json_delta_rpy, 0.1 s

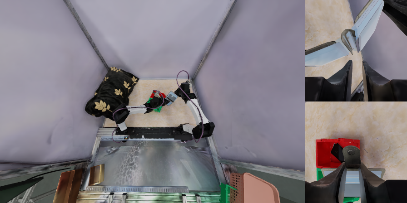R 346 -240 248, 78 3 -63, -36 -80 -49, 20. L 266 -156 199, 60 -76 -24, -24 -46 85, 15. Camera -165 -26 972, 49 3 -87, 0 -100 -4

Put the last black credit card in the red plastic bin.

{"right": {"grip": 0.00}, "left": {"position": {"x": 1.0, "y": -1.2, "z": -0.3}, "grip": 0.19}}
